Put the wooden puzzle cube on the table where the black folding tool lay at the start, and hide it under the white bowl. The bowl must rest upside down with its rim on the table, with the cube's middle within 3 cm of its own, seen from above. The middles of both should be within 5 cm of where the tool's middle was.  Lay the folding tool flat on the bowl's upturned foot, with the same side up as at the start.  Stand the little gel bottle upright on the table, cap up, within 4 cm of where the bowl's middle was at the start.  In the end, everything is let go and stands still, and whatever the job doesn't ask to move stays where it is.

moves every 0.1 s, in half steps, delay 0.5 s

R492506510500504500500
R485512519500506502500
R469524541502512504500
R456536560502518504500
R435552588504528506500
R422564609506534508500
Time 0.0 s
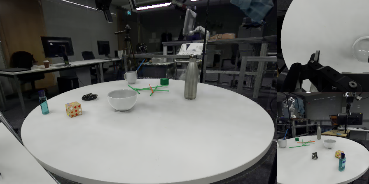C516 R490478383527596501414523545088e372405317

R412574625506538510500
R411578631508542510500
R411580631508542510500
R413580631508544510500
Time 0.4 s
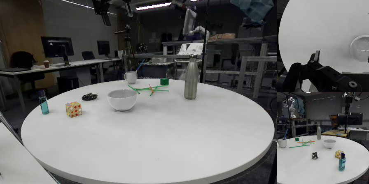C516 R486482388525597499416522550088e373405319

R413580631508544510500
R415578631508544510500
R415576633508544512500
R417574637508544512500
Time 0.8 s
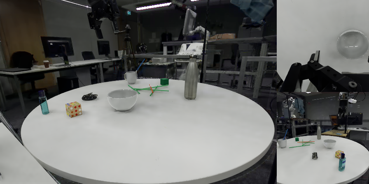C516 R473492405520598497425518564088e375404325

R417574639508544512500
R417576641508544512500
R417580641508544512500
R417584641506544512500
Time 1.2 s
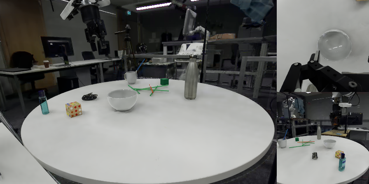C516 R458504423515599496440513579088e379404334

R419592637506542512500
R421600635506542512500
R430616625506538512500
R438628614506536512500
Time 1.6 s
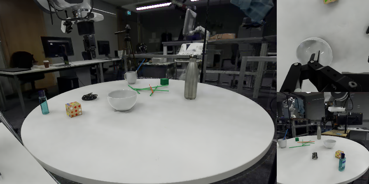C516 R444516441510599496456508590088e385406345

R457626588504526510500
R474618563504520508500
R490578542502512504500
R501540528502508502500
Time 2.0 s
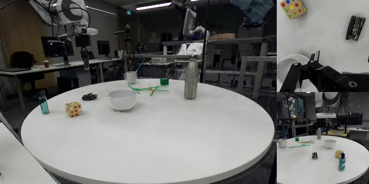C516 R431529458505600497474504597088e391411359

R505508522502506500500
R505492518
R505490514
R502492510
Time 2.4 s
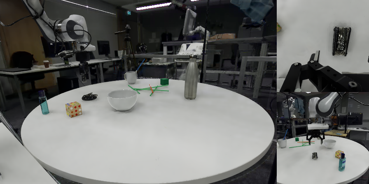C516 R424548469501600498485502599088e396419372

R502496506
hold
hold
hold
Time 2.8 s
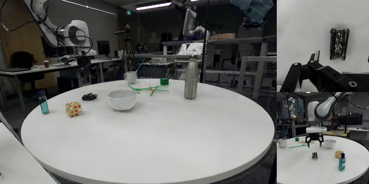C516 R424552471500600498487502599088e397422376

hold
R504526498
R506552496
R508576498500498500482
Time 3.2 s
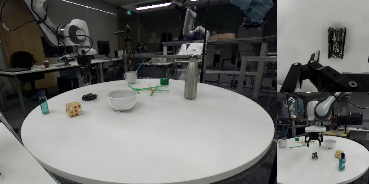C516 R424551472500600499489501599088e397422376

R510594500502498500482
R508588500502496500485
R506578502502496500495
R504556504
R504540506502494498500
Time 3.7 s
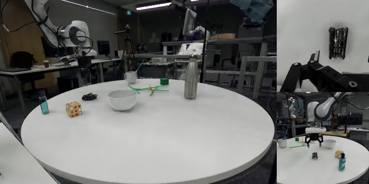C516 R424554472500600499489501599086e398423377

R506526508502494496500
R506520508502494496500
R506512506502496496500
R506508506
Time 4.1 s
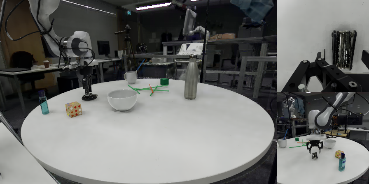C516 R425566471499600499490501600069e400428382

R506504506
R506504506
R506504504502496498460
R504504504502496498460
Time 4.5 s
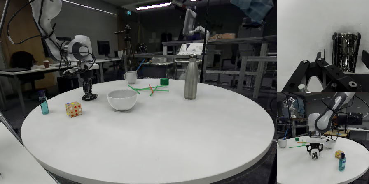C516 R425571471499600499490501599069e401430384

R504504502502496498460
R504504502502498500460
R502502500500498500460
R502502500500500500460
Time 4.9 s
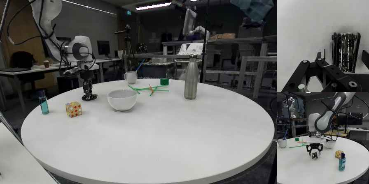C516 R425571471499600499489501599068e401431384

R502502500500500500460
R502502500500500500460
hold
hold
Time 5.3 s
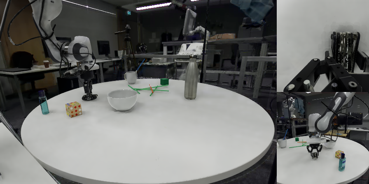C516 R425571472500600499488501599043e401431385

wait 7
R490478488
R481454477
R454442442
R425432407
R399436376
R385442356
R391456356
R401468365
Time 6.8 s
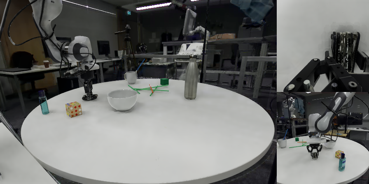C516 R425571471500600499488501599043e400430384

R426484395
R447496422
R468500451
R483504473
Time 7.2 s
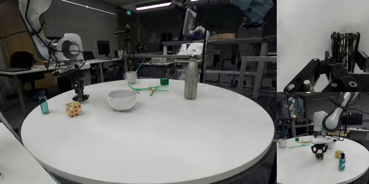C516 R414568459500600499486501599043e396423377

R491500484
R496500492
R496500490
R496500490
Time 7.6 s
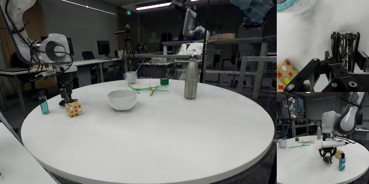C516 R404570445500600498486502599043e391418372

R496500490
R496500490
R496500490
R496500488
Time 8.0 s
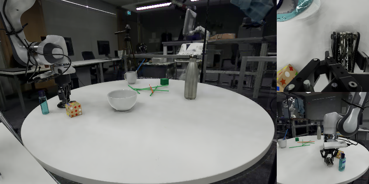C516 R403571444500600499487501599043e391418372

R496500488
R496500488
R496498488500502500520
R496498488500502500520
R496498488500502500520
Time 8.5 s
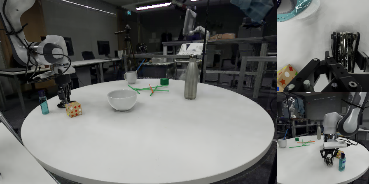C516 R403571444500600500487500599043e391418372

R496498490500502500513
R496496492
R496494496
R498492498
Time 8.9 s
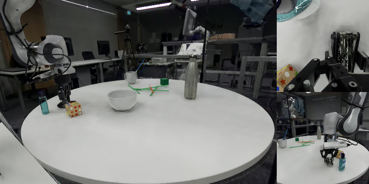C516 R403571444500600500487500599047e391418372

R498492500
R500490500
R500492500
R500492498
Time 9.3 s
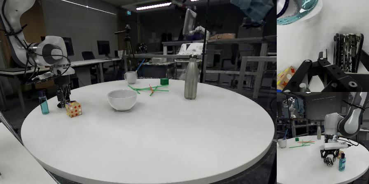C516 R403572442500600499488501599063e391418372

R500496496
R498470496
R500444496
R506396488498492500500
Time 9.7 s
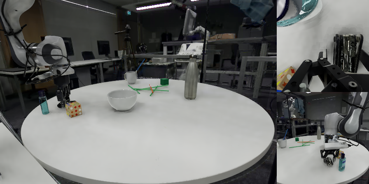C516 R402572443500600500488500599063e391418372

R511360476496484500500
R536354441496466500524
R559362408498452500524
R586410375498438500521
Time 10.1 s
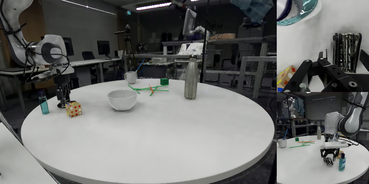C516 R402571443500600500489500599063e390417371

R599454356496428500512
R589498371496436500500
R570526393496444500500
R542526436496464500500
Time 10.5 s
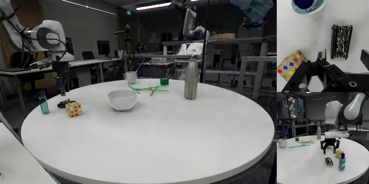C516 R405553441500600501481499598071e385410357

R521518473500478500500
R512508496500486500500
R512502504502490498500
R512500506502494498500
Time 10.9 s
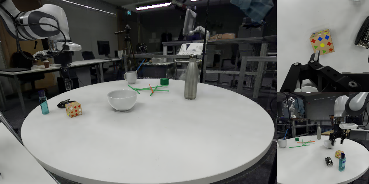C516 R418545423501600501453500588087e381405341

R512500506
R510502504
R508502504
R506502502
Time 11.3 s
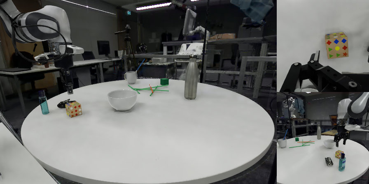C516 R421548417500600499444501583087e381405339

R502504504
R500504504
R500504504
R500504502
